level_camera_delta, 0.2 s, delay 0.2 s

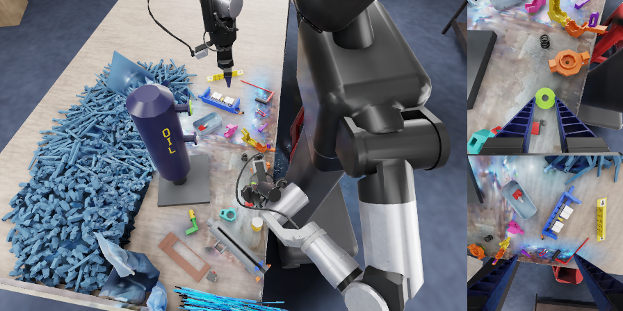R -20 680 787, 0 100 0, -5 0 100, 103. L 75 856 405, -18 76 62, 98 7 21, 37. Camera 887, 0 85 53, 100 0 0

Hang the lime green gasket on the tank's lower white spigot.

R500500500 L478467501500504534463
